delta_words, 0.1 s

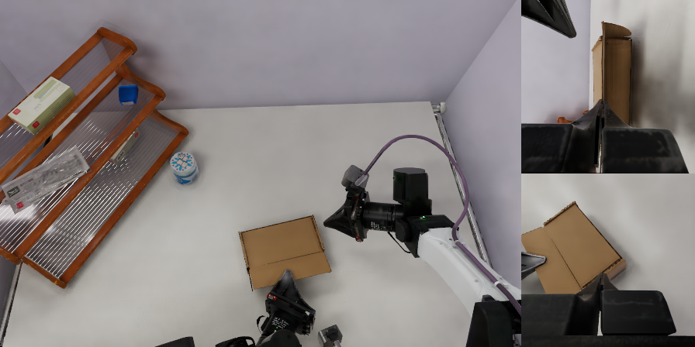R 161 809 302, -86 43 27, 38 22 90, 0. L 73 851 188, 49 24 84, 7 95 -31, 1. Camera 918, 1 89 46, 100 -1 0

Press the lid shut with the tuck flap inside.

R right 0 tipaway 0 L right 1 up 1 away 1 tipaway 0 close 1
